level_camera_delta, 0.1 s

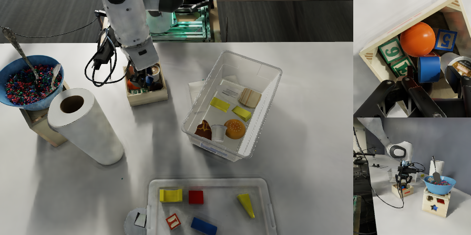R -110 611 482, 3 99 10, 30 -11 95, 52. Camera 670, -1 88 48, 100 1 0

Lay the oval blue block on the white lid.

R500500500501500499461
